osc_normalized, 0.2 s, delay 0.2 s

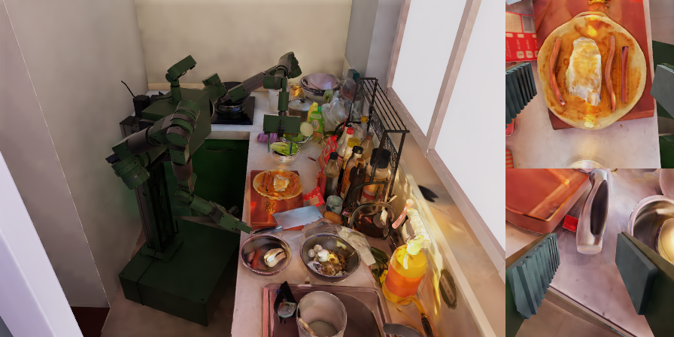R 400 -269 66, 66 39 -64, 69 -66 30, 43. L 421 97 201, 7 -35 -93, -98 -20 1, 86. Camera 787 -1241 1052, -28 77 -56, 94 34 0

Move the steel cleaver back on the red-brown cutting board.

[-0.053, -0.035, 0.136, 0.003, 0.002, -0.015, -0.63, 0.000, 0.000, 0.000, 0.000, 0.000, 0.000, -1.00]
